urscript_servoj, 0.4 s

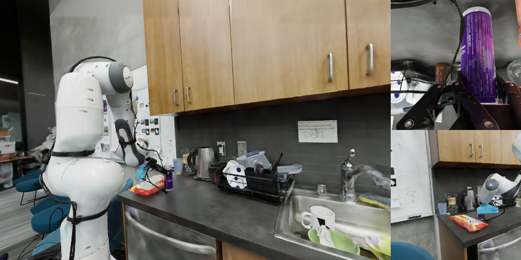R joints 15 3 16 -142 -94 137 135, 522 184 242, 74 -33 -58, 42 91 1, 47. Camera -175 -526 524, 82 57 -2, 57 -82 -6
servoj([0.2676, 0.0448, 0.2784, -2.4741, -1.6399, 2.3882, 2.3537])
rq_move(121)

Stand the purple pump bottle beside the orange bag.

servoj([0.2776, 0.0818, 0.2871, -2.4559, -1.6360, 2.3382, 2.3766])
rq_move(237)
